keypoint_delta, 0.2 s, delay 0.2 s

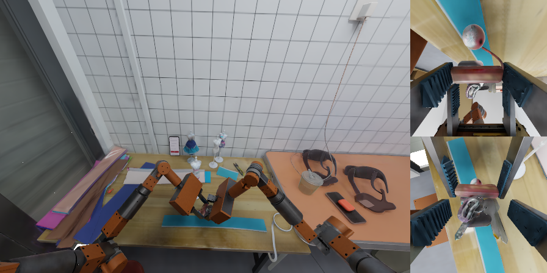R 35 629 345, -43 89 14, 32 0 95, 75. L 0 646 354, 62 75 -22, 35 0 94, 62. Base. Camera 739, 1 56 83, 100 -2 0

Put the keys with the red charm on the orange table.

R499503499513500539489500465 L499500500496500487505500513 B500500500
